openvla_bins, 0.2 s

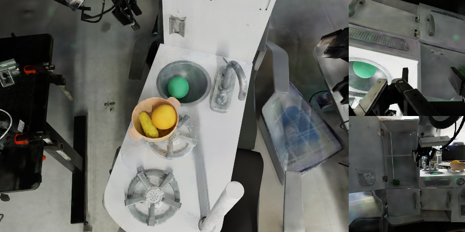R -112 -288 916, 41 49 77, 3 -85 52, 57. Camera 1038, 0 -46 -89

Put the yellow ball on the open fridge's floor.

126 139 115 129 123 126 174
